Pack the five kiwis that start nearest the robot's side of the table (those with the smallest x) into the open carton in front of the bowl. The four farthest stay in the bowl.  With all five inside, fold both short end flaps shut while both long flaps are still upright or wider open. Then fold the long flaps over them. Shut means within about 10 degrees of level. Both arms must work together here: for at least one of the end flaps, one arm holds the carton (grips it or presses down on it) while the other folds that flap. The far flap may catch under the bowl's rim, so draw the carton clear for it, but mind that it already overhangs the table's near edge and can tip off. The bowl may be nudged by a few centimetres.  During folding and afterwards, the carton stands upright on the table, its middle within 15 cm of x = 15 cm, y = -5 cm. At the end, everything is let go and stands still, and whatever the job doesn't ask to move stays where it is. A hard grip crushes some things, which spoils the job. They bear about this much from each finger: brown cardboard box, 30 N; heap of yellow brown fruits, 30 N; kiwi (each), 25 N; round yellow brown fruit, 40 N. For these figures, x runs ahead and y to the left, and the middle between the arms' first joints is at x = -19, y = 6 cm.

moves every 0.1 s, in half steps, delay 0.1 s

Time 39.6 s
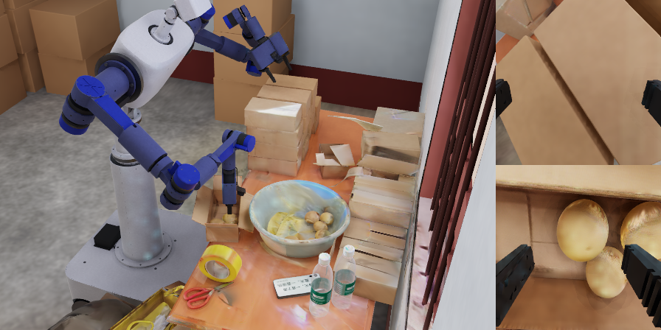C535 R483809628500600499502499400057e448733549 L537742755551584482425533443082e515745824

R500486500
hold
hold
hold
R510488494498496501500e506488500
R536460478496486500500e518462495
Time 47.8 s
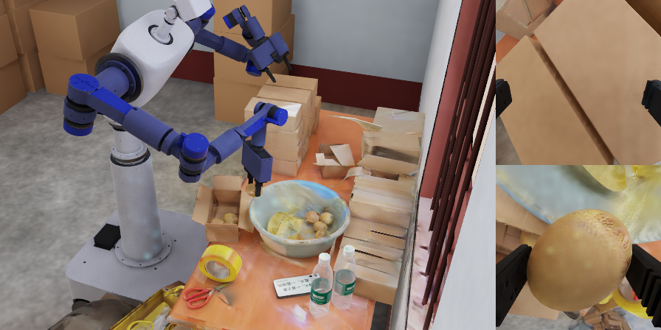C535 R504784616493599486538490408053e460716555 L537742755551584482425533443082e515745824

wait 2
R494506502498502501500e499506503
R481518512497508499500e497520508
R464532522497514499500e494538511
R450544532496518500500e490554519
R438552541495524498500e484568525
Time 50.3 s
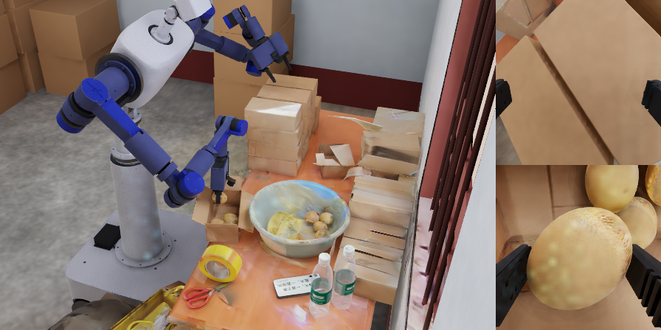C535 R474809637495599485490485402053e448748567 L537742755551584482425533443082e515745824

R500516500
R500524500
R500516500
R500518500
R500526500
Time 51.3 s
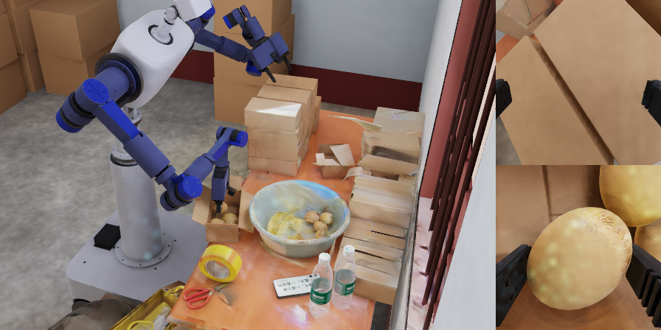C535 R474818637495599485490485402053e445751567 L537742755551584482425533443082e515745824

R495522493
R496514495500500500514
R499502498500500500506
hold
hold
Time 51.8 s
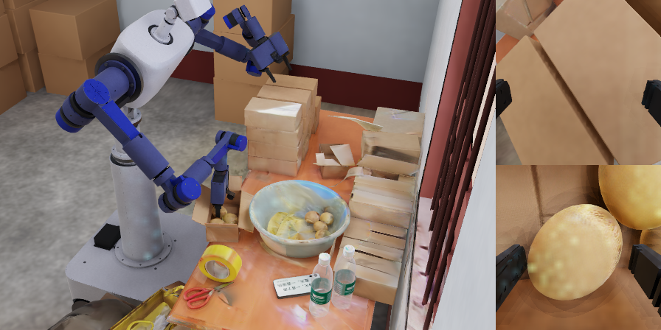C535 R473822636495599485490485402061e444752567 L537742755551584482425533443082e515745824

hold
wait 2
R500490500
R500480500
R500476500
R501476502
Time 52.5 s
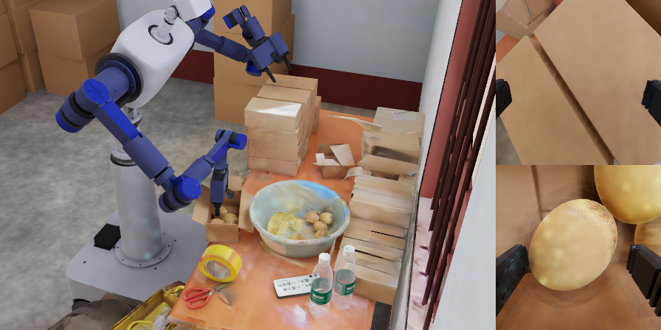C535 R473819636494599485490484402060e445752567 L537742755551584482425533443082e515745824

R501476502
R501476502
R501476502
R501476502
R501476502
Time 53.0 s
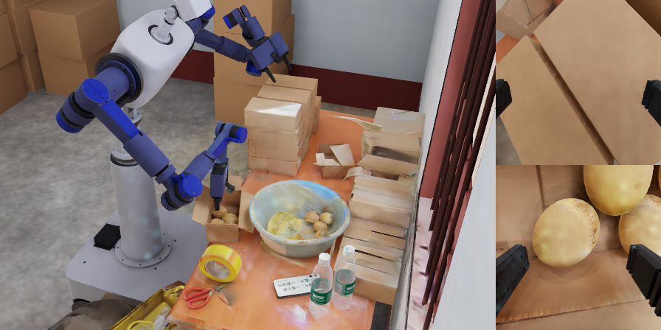C535 R473812636494599485490484402060e446750566 L537742755551584482425533443082e515745824

R503476501
R500476500500500500507
R500476500500500500507
R500488500
hold
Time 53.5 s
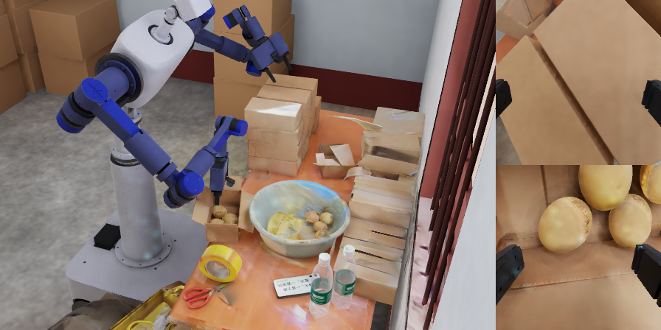C535 R473807636494599485490484402066e448747566 L537742755551584482425533443082e515745824

hold
hold
R549484498507506495500e509484490
R658440487523516481500e526446468
R735390470535522467500e537418452
R697392465528520472500e528428461
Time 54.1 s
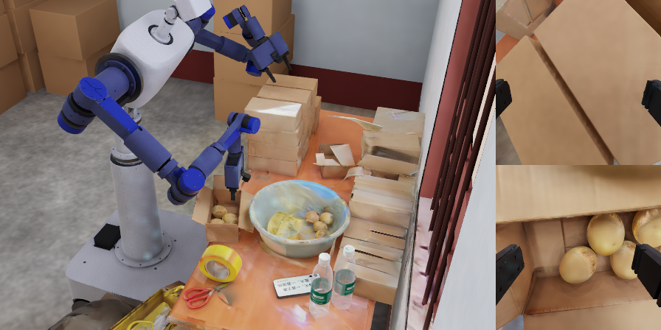C535 R502794634507600500480502402066e451741563 L537742755551584482425533443082e515745824

R581450482510508488500e511468485
R514490497
hold
hold
hold
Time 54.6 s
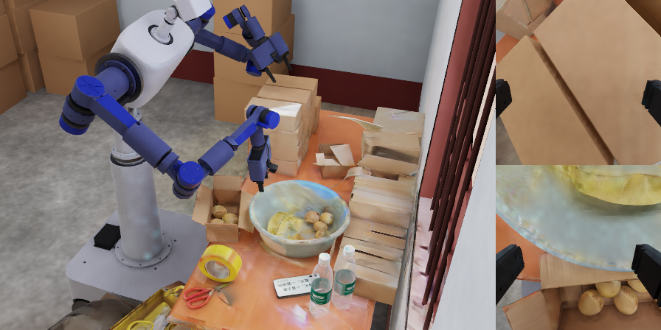C535 R513787631513599505476508403066e454734559 L537742755551584482425533443082e515745824

R513506501502502499500e501502502
R545520506506504493500e500506506
R582540507512508487500e498512511
R608556503513510482500e498516518
R619566491512512480500e500518522
R615568482509512479500e497518520
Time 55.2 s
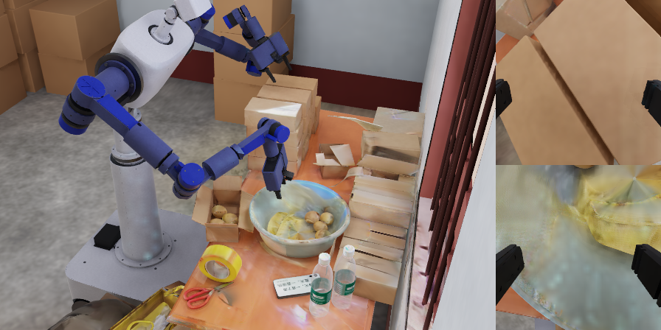C535 R533797632524596512472518406066e454736562 L537742755551584482425533443082e515745824

R600562475505508479500e497518520
R575552471502506484500e498514516
R544534481500504489500e499508509
R514512492e499502503
hold
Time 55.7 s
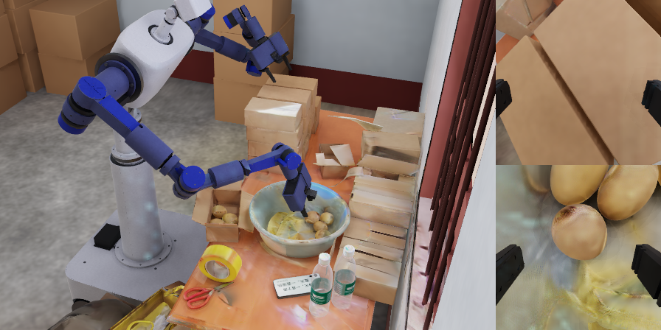C535 R553810626539591513469526408066e454740566 L537742755551584482425533443082e515745824

hold
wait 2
R503510501
R508520503
R507524506
R507522506501502502500
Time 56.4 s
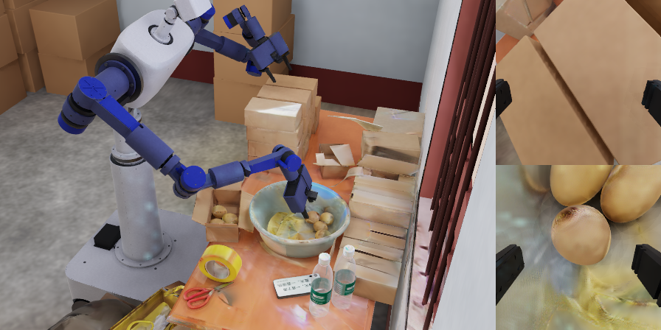C535 R554813626539591513470526408066e454740567 L537742755551584482425533443082e515745824

R508522503
R508522505
R508522505
R510520505
R505510502
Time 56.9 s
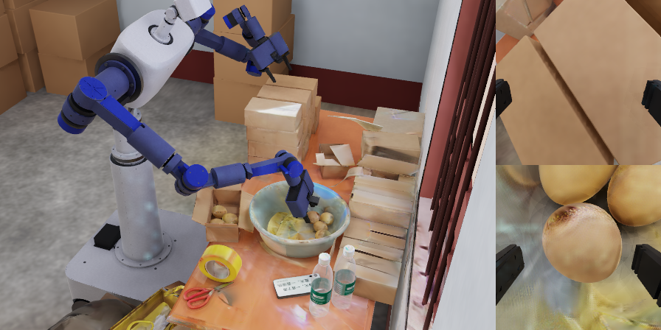C535 R556819628538592512469525408066e455741572 L537742755551584482425533443082e515745824

R503510503
R507516502
R505514502
R503506503500500500495
R501502502500500500495
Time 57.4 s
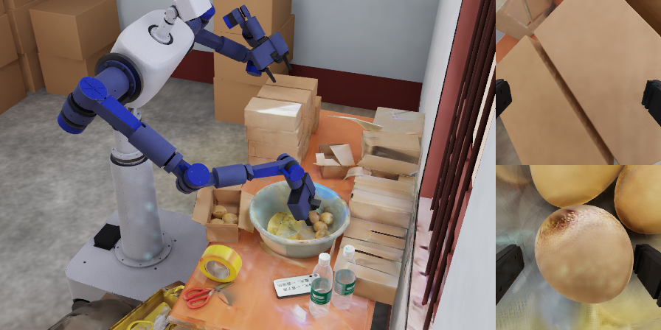C535 R557822628538592512469525408064e455742575 L537742755551584482425533443082e515745824

R500500500500500500491
R500498500500500500491
R500498500500500500491
R500500500500500500491
R500500500500500500491
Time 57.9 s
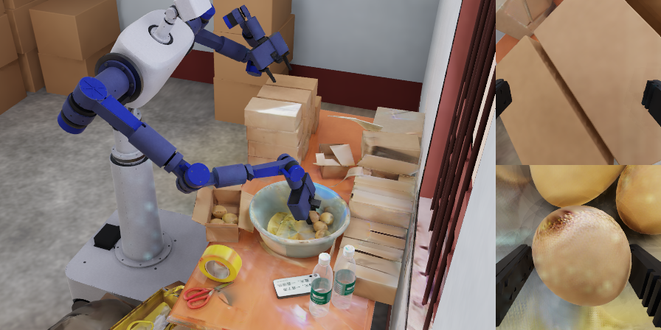C535 R557822628538592512469525408053e456742575 L537742755551584482425533443082e515745824

R499500498500500500491
R500500500500500500495
R500500500500500500495
R497488499500500500495
R495476498500500500505
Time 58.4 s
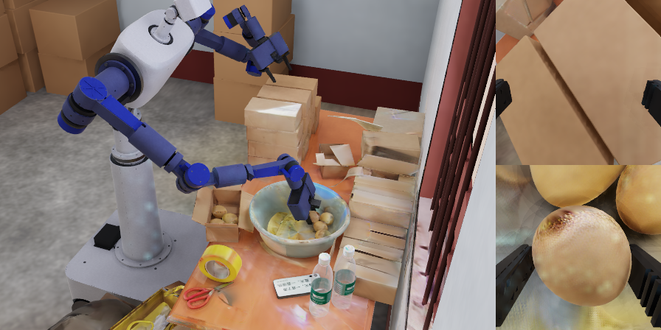C535 R557822628538592512469525408052e456742575 L537742755551584482425533443082e515745824

R495474498
R495474498
R495474498
R495474498
R497484499
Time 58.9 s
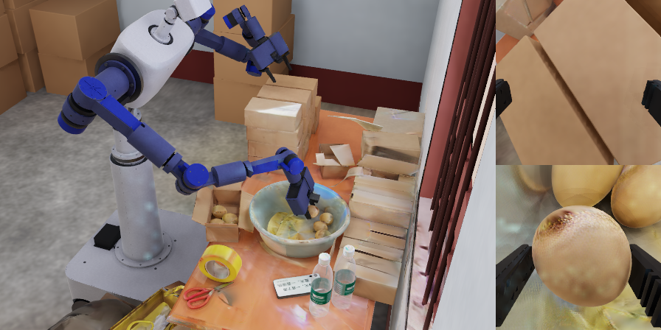C535 R556815628538592513469526409052e455740571 L537742755551584482425533443082e515745824

R499496498
hold
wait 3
R495488504500498500500e500496494
R482456515502492499500e501488480
R461422526503484501500e500476461
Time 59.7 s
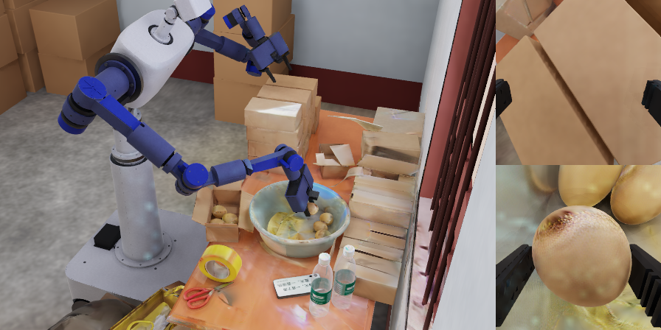C535 R554810630538591514471526408052e455738567 L537742755551584482425533443082e515745824

R432402530500478504500e500466451
R406398529498476505500e498460445
R388404521496474506500e495456442
R386422509492474507500e494458446
R399446500491478505500e493466460
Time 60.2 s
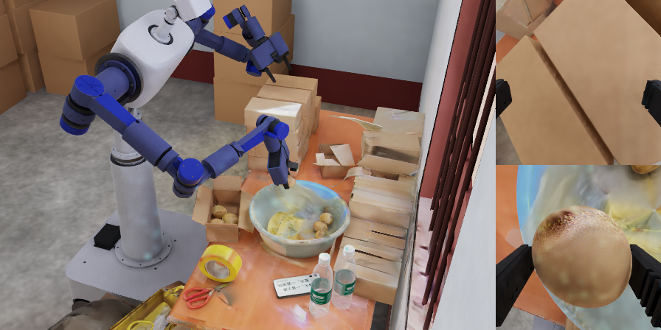C535 R532786636530593520489524403052e455730556 L537742755551584482425533443082e515745824

R437470496493486503500e495480476
R477490496496494501500e499492492
hold
hold
hold
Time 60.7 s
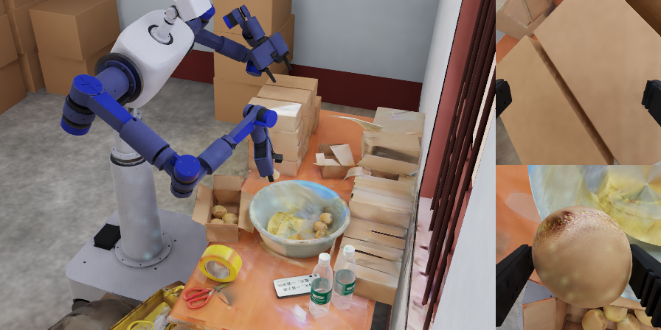C535 R520781636526595518497520402052e454727551 L537742755551584482425533443082e515745824

hold
R460532513496488506500e496510501
R363600540487462516500e486530503
R290640550483442524500e481544505
R320610533489452521500e482536505
R421542513495482510500e493516503
R486506503
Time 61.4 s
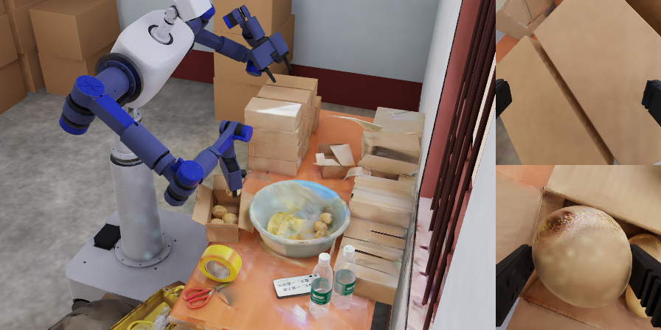C535 R484804644506599514529512405052e451733552 L537742755551584482425533443082e515745824

hold
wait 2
R502512499
R505522496
R503526497
R504526499
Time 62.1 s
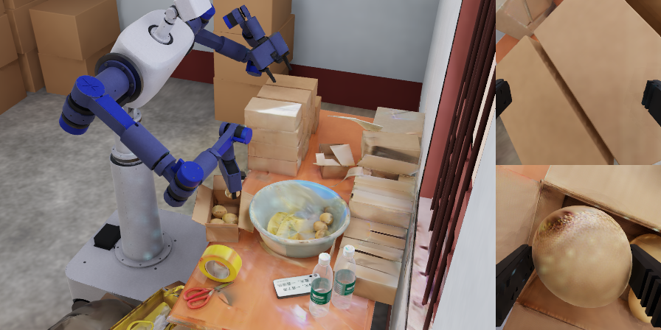C535 R485807644506599514529512405052e450734552 L537742755551584482425533443082e515745824

R502526499
R500526500
R500526500
R500526500
R498528501
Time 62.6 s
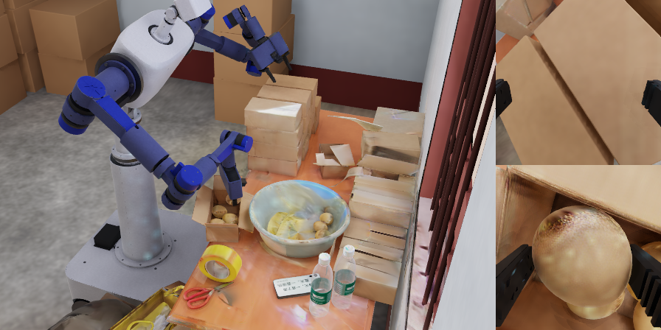C535 R486814644506599514528512405052e448737553 L537742755551584482425533443082e515745824

R500528500
R501526497
R502524495
R501514497502500499514
R500504500502500499506
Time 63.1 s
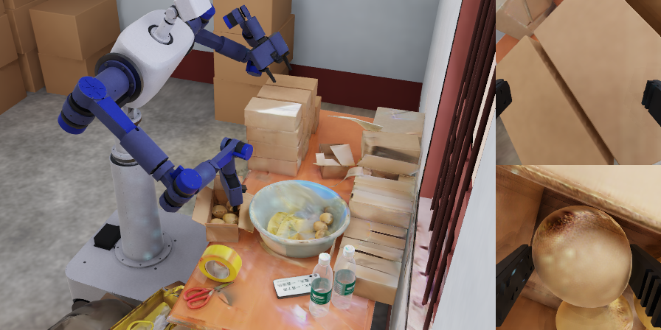C535 R486820643506599514529512405056e447740554 L537742755551584482425533443082e515745824

hold
hold
hold
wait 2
R500488500
R500476500
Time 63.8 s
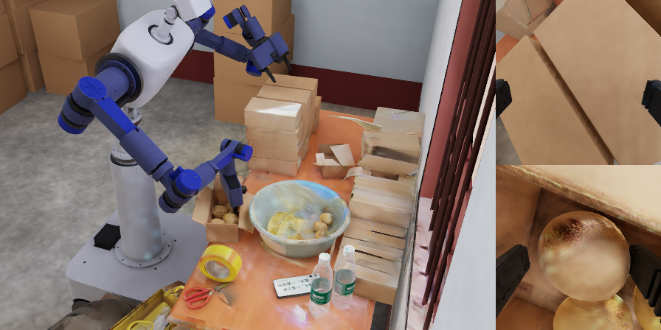C535 R486821643506599515529512405059e447740553 L537742755551584482425533443082e515745824

R500474500
R500472500
R500472500
R501474502
R501472502
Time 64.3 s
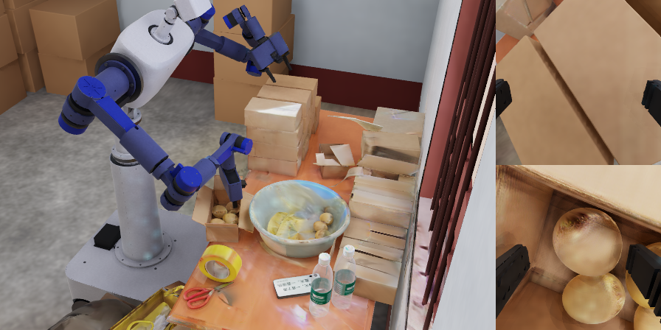C535 R486814643506599515529512405059e448737552 L537742755551584482425533443082e515745824

R498472501
R500474500
R499472498
R500472496
R500474494
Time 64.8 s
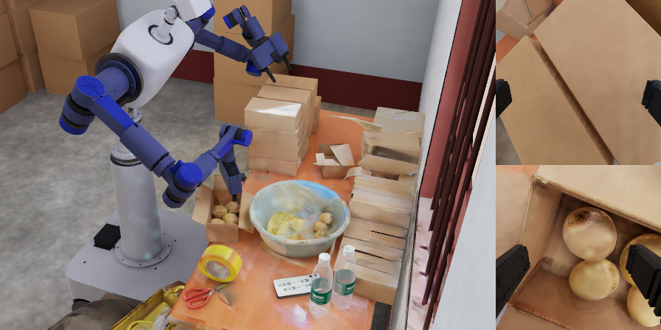C535 R486806643506599515529512405059e450734551 L537742755551584482425533443082e515745824

R499474492
R501474491
R501474491
R501474491
R499476492
